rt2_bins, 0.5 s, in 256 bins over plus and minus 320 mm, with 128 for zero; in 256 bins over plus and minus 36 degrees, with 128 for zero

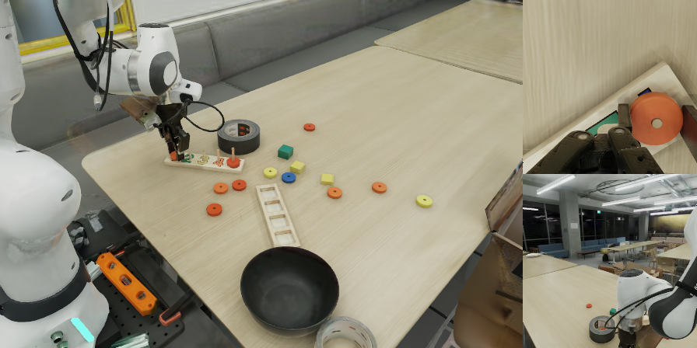R 404 267 26, 0 0 -100, 2 100 0, 36. Camera 3 -516 602, 54 58 -61, 74 -68 0

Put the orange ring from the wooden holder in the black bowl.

0 126 128 136 128 128 128 254
